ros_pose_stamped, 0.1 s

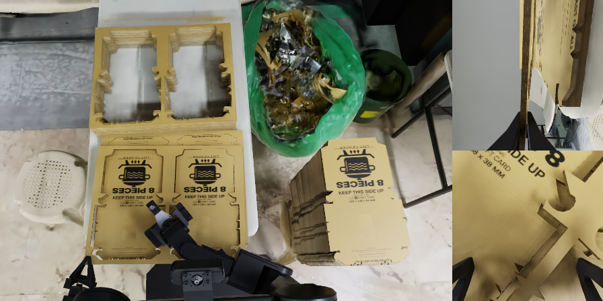R 280 142 44, 38 31 -87, 63 -77 0, 99. L 164 379 67, 98 -22 -1, -1 -2 -100, 5. Camera 80 -48 1324, 32 -2 -95, -4 -100 0
right_pose: {position: {x: 0.2802, y: 0.1423, z: 0.0441}, orientation: {x: -0.911, y: -0.325, z: -0.240, w: 0.086}}
right_gripper: {position: 0.0992}
left_pose: {position: {x: 0.1638, y: 0.3794, z: 0.0675}, orientation: {x: -0.450, y: 0.548, z: -0.556, w: 0.433}}
left_gripper: {position: 0.0054}

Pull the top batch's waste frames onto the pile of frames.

right_pose: {position: {x: 0.2741, y: 0.1388, z: 0.0311}, orientation: {x: -0.915, y: -0.326, z: -0.225, w: 0.079}}
right_gripper: {position: 0.0990}
left_pose: {position: {x: 0.1662, y: 0.3815, z: 0.0772}, orientation: {x: -0.438, y: 0.550, z: -0.561, w: 0.437}}
left_gripper: {position: 0.0000}
